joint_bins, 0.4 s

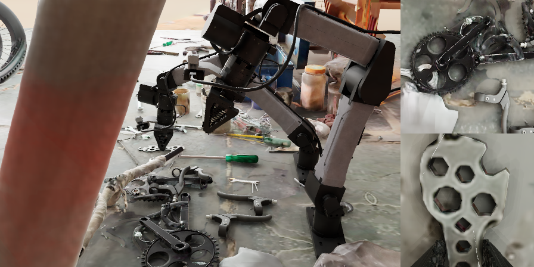R joints -15 142 120 -62 -3 -24, 490 -292 15, 12 3 -99, 14 -99 -1, 29. L joints 13 77 99 -84 5 10, 275 218 314, 47 2 -88, 2 -100 -1, 94. Camera 206 1013 612, 10 -92 -38, -99 -11 0

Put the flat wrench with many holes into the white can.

120 76 86 149 123 143 0 128 128 128 128 128 128 255
